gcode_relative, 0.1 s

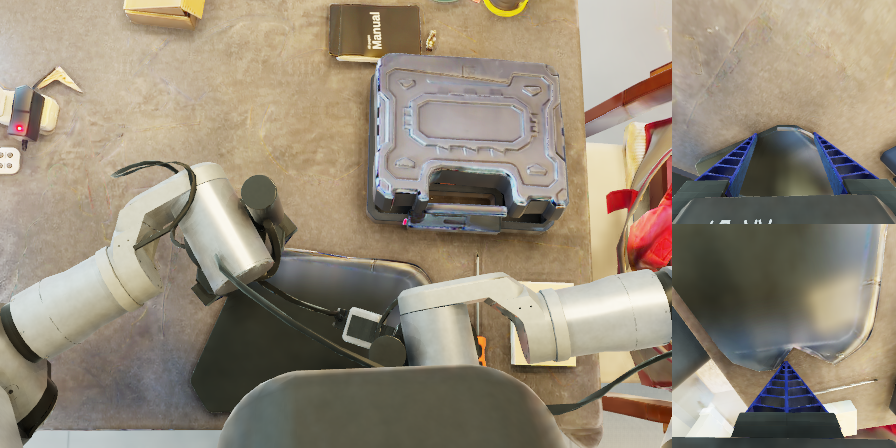R 156 -126 16, 0 0 -100, 94 -33 1, 0. L 274 104 17, 0 1 -100, 62 -79 -1, 86. Camera 162 -5 1007, 17 -1 -99, -5 -100 0

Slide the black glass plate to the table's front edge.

T1 G91 G1 X-0.2 Y-0.9 Z-0.1
T2 G91 G1 X-0.4 Y-1.3 Z-0.3 A0.0 B0.0 C0.0 S85.6
